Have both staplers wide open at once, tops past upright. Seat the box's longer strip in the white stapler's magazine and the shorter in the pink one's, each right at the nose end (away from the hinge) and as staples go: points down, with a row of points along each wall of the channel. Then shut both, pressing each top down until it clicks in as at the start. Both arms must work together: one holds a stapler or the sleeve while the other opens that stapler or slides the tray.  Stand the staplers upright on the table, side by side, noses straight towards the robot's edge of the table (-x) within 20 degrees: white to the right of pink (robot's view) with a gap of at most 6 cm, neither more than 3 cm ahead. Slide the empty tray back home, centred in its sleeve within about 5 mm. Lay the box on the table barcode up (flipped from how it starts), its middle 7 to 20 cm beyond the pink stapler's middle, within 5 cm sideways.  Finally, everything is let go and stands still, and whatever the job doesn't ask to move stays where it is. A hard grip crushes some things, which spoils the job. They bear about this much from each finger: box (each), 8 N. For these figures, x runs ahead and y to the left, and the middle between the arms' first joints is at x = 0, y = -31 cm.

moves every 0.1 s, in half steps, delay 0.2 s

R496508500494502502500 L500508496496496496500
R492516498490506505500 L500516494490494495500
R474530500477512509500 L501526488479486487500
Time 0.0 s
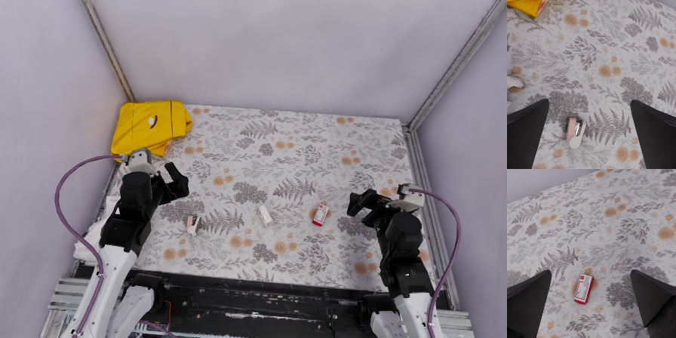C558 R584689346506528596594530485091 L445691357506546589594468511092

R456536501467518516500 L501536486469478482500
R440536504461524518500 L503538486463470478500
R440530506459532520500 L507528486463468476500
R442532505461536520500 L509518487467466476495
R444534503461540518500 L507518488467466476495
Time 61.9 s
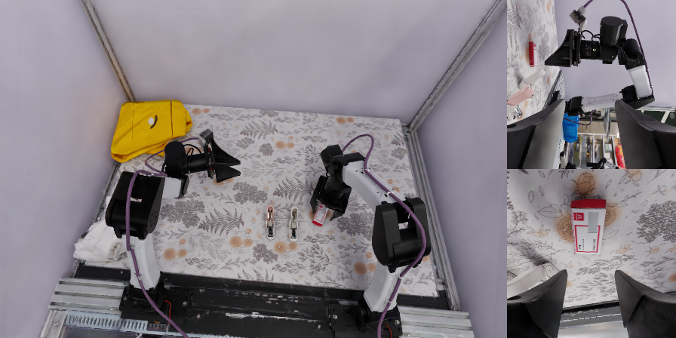C558 R563733351500600500592500460056 L494700376598502522501400504057

L498496506
hold
hold
hold
hold
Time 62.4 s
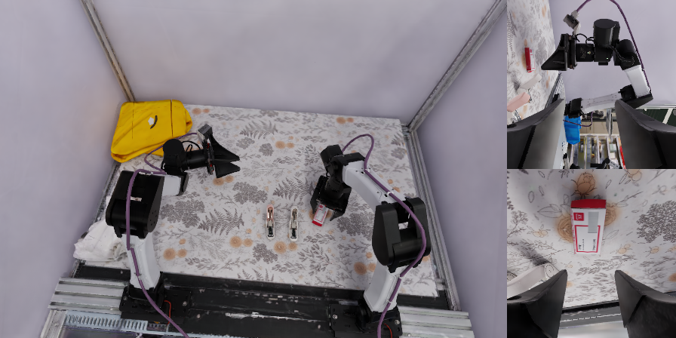C558 R563733351500600500592500460056 L493697378597500522500400500057

hold
R501510510500502500500
R499518518
R501534524500506500500
R502542532502506502500
R502546526506506502500
R499546520508504502500
R497532512508504502500
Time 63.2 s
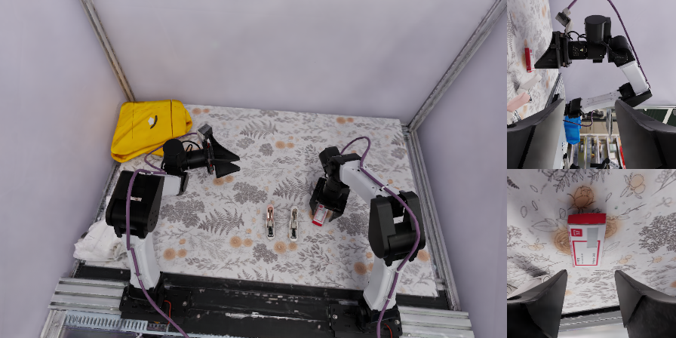C558 R563739352500600496591498459056 L493697378597500522500400500057

R498522502
R498512502
R498508500
R498506498
R500506496
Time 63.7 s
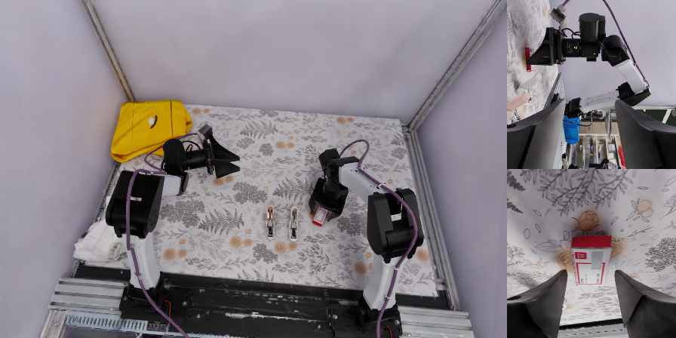C558 R563743354500600500591500459056 L493697378597500522500400501057

R500504496
R500502496498502500495
R498500498500500500495
R498500500500500500495
R498500500500500500495
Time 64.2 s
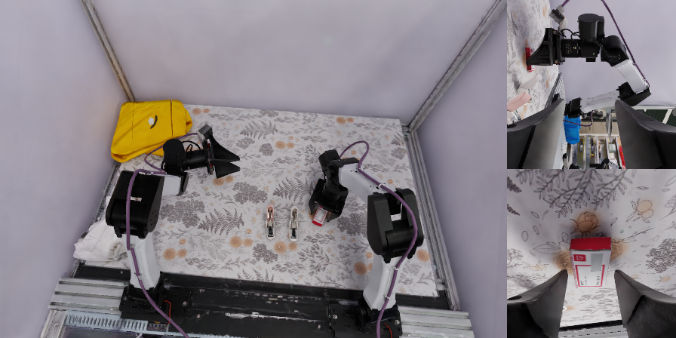C558 R563744354500600499590500457053 L493697378597500522500400501057

R500500500500500500495
R500500500500500500495
R500500500500500500495
R500500500500500500495
R500500500500500500495
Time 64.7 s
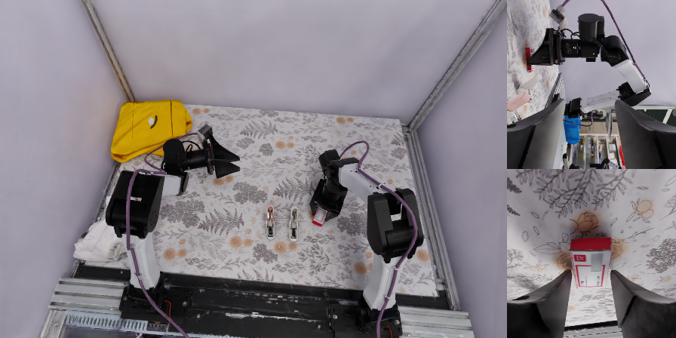C558 R563744354500600500590500457045 L493697378597500522500400501057

R500500500500500500495
R500500500500500500495
R500500500500500500495
R500500500500500500495
R500500500500500500495
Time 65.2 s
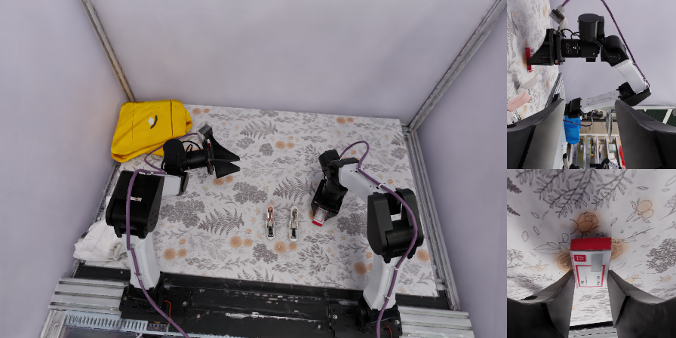C558 R563744354500600500590500457037 L493697378597500522500400501057

hold
R500490496500500500508
R502482494
R500460496
R500440500
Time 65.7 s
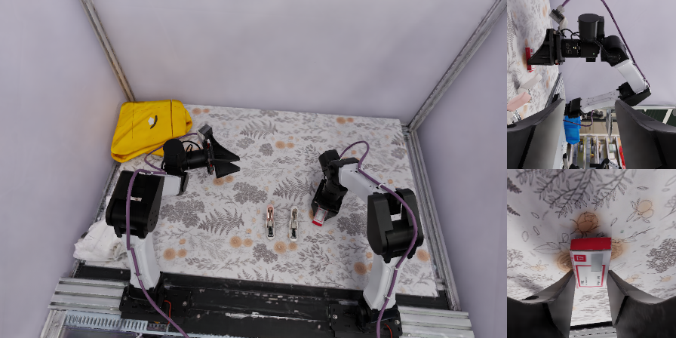C558 R563744354500600500590500457036 L493697378597500522500400501057

R498440502
R498446508
R498456506
R500464504
R498464506
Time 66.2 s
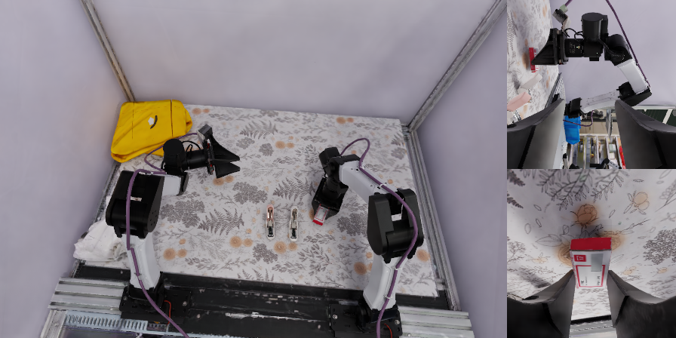C558 R563741354500600498590499457036 L493697378597500522500400501057

R498464508506500502500
R496466508506498502500
R498476508506500502500
R500490502
R502502498
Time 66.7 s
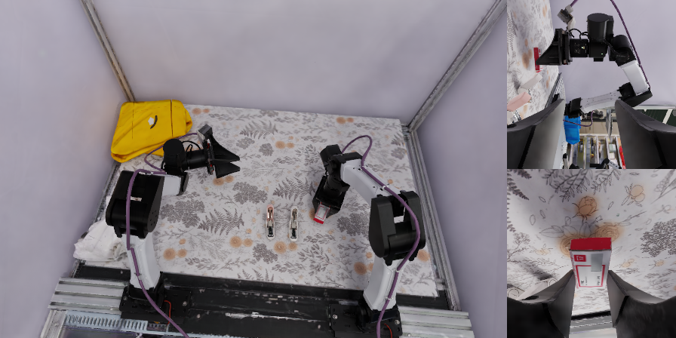C558 R563737355500600500590500457036 L493697378597500522500400501057

R500508496
R500508498
R500508498
R500508498
R500508498
R500508498
R500508498
R500508498
R500508498
R500502496498494496500
R500498494496488492500
R496486500495476482500
R490476509494464474500
R483464519496452468500
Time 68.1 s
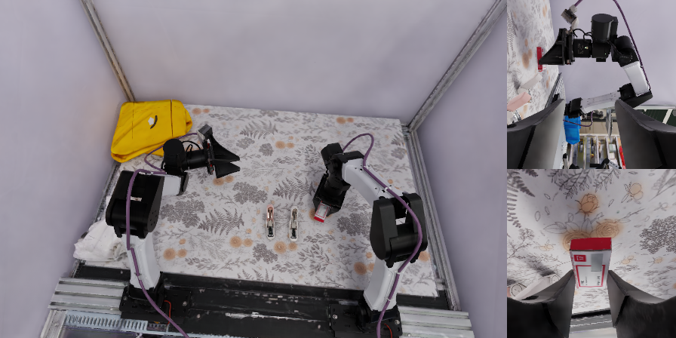C558 R563735355500600500591500458036 L493697378597500522500400501057

R481460517494448466500
R489460513492448462500
R495462510490448461500
R497462510492448458500
R497460510491448456500
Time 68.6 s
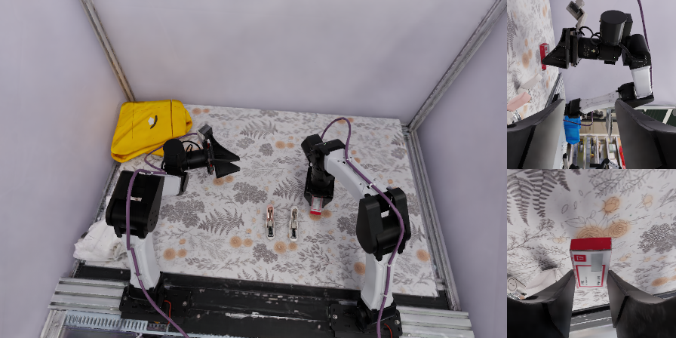C558 R557729359514599502597486481037 L493697378597500522500400501057

R497458512493448456500
R497456516498448458500
R497456516502448458500
R497456518504448458500
R495454520507448457500
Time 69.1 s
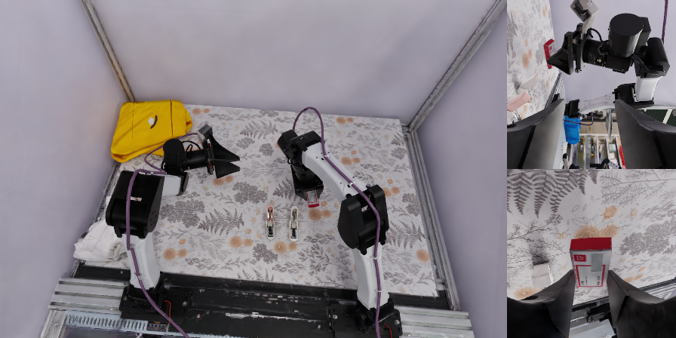C558 R553723363532594508594467510037 L493697378597500522500400501057

R491454525509448457500
R491454525511448457500
R490452529516448459500
R488452533518448461500
R484450537520448463500
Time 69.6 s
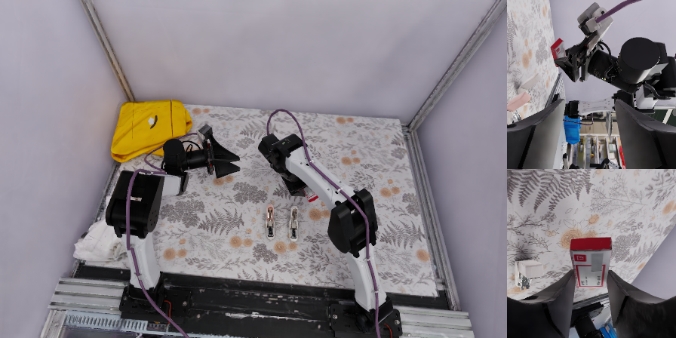C558 R549717365545586524579449534037 L493697378597500522500400501057

R482448537524448465500
R478442539530448468500
R476434539537448474500
R472426542541448480500
R471422544545448483500
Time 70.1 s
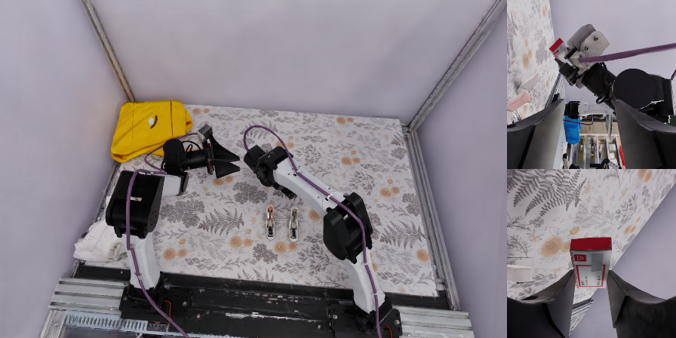C558 R546716368551575542554434552037 L493697378597500522500400501057

R467424546547450485500
R465428546547450485500
R461428546547450485500
R459428545549450487500 L510504499
R456424543550450491500 L522510501
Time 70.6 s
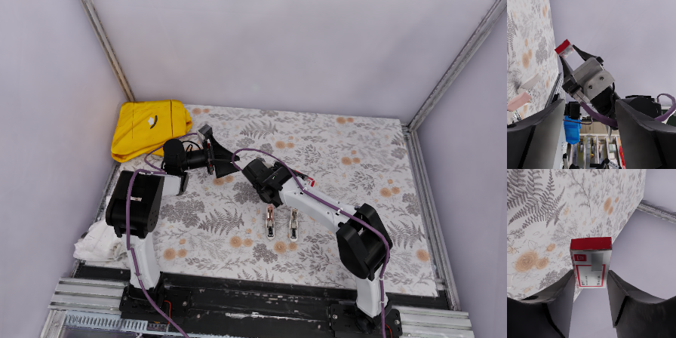C558 R543712371541562566529422555037 L493697378597500522500400501057

R456422541552452495500 L546524499
R456418541552454499500 L570536496
R460422536544464503500 L564530496
R456426533545462507500 L542516500
R454430531545458511500 L513500509506494500500
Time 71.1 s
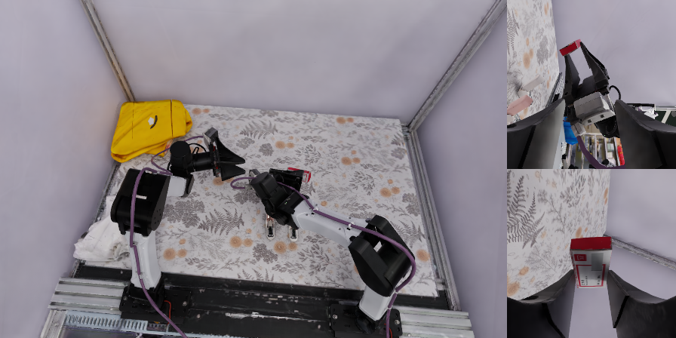C558 R541710375524547585506412547037 L499702377598501521500400503057

R459438526547452511500 L499492512508492498500
R460436528549448513500 L497494510506494500500
R456430531551448515500 L496494508506496500500
R456424531553448517500 L498496508504496500500
R442422528553450519500 L498496506
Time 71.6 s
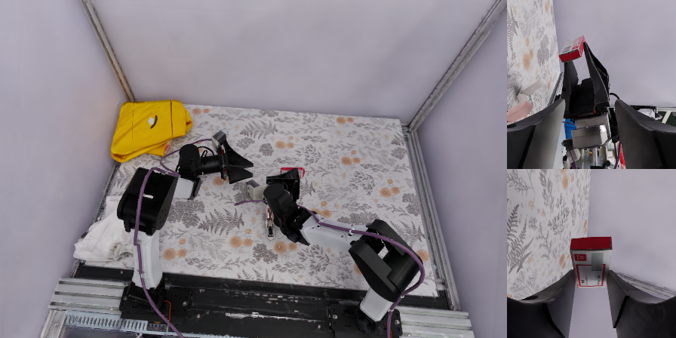C558 R536711377501534594494406534037 L504703376598501520500400502057

R433428524549454519500 L498496506
R439440520541464518500 L498496504
R447456513533472514500 L498496502
R458460508527480512500
R464462508523484513500
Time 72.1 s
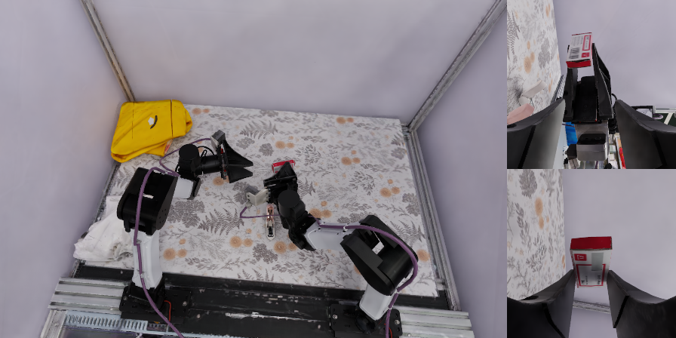C558 R528707380476516596493401515037 L503703377598501522500400501057

R468466506521486511500
R470466506521488511500
R468466506521488511500
R470466508519488511500
R472464508519490511500
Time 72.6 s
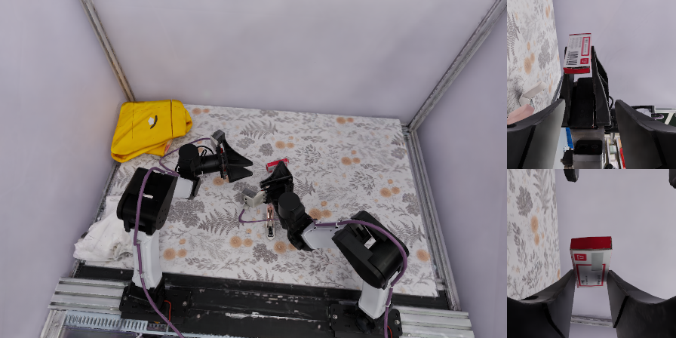C558 R524707381469511594494401509037 L503703377597501522500400501057

R476458505517492511500
R480456505517494511500
R484454507517496511500
R484454507517496511500
R484456507517496511500
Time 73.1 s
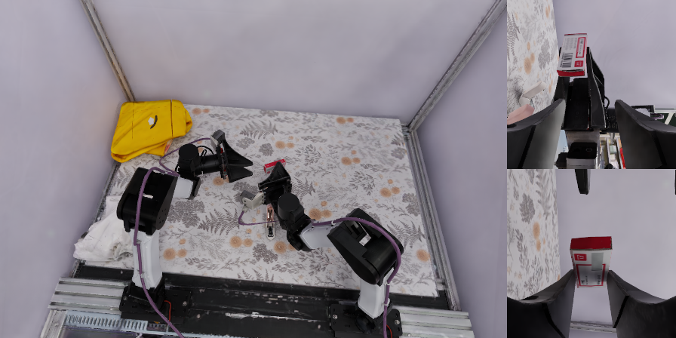C558 R523709381466510594494400508037 L503703377597501522500400501057

R484458505515496511500
R486460505513496509500
R490470503510498507500
R494480500506498506500
R496490498
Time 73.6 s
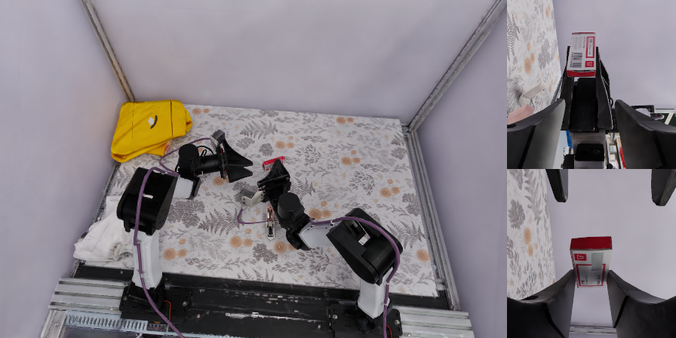C558 R521705382465504593497400503037 L503703377597501522500400501057

R498500498
R498504498
R500504498
R500504498
R500504498
R500504498
R500504500
R500504500
R502504500
R502504500
R500504500 L508498504
R502504500 L514498507
R502504500 L529498514
L537504518500500498500
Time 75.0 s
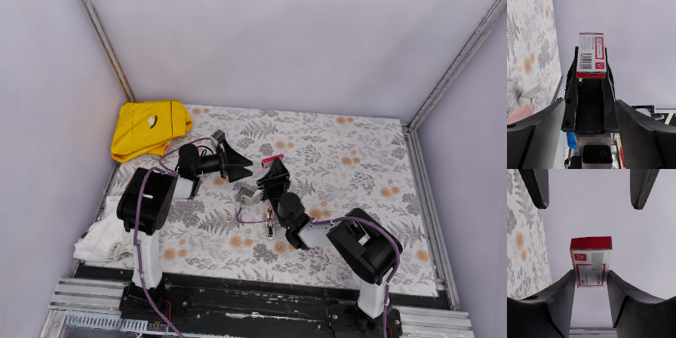C558 R520703382464501593499400500037 L503702377597500522500400500057

L537512514
L537524514492498500500
L531530514488496501500
L529524518490496501500
L525524515490496501500
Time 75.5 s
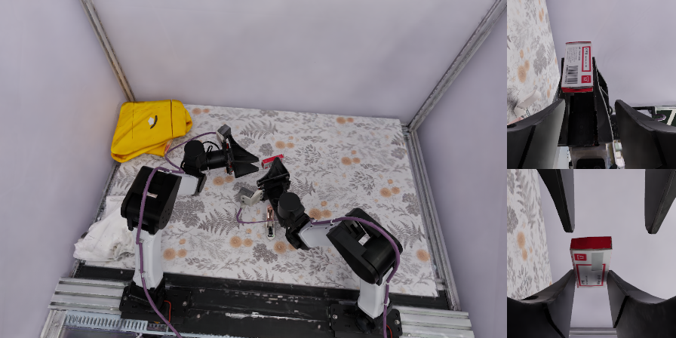C558 R520703382464501593499400501037 L508699379598498521499400496057

L523526513488496503500
L521528511488496503500
L523526513488498503500
L527526514488498503500
L527526514488496503500
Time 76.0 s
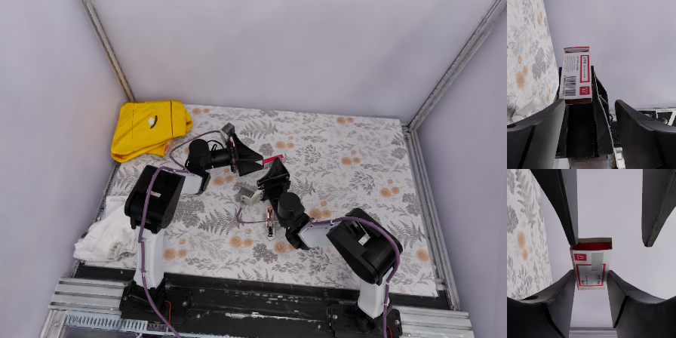C558 R521703382464501593499400501037 L511699381598497521498400495057

R494500498 L523526511488496503500
R490500497 L519526509488496503500
R490500495 L517526509488496503500
R490500495 L517526509488496503500
R490500497 L517526509490496503500
